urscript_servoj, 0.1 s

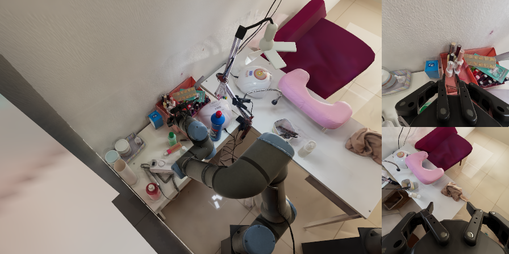R joints -73 -55 -113 -76 82 15, 379 -365 417, 46 0 -89, -1 -100 0, 87. L joints -44 -115 -118 12 80 7, 601 669 156, 64 42 -64, 55 -83 1, 27. Camera -54 558 1281, 46 2 -89, 2 -100 -1
servoj([-1.2718, -0.9570, -1.9638, -1.3266, 1.4317, 0.2628]) # right
rq_move(1) # right
servoj([-0.7673, -2.0023, -2.0520, 0.2024, 1.4041, 0.1216]) # left
rq_move(177) # left

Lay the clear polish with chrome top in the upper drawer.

servoj([-0.7606, -2.0442, -2.0726, 0.3535, 1.3852, 0.1162]) # left
rq_move(176) # left
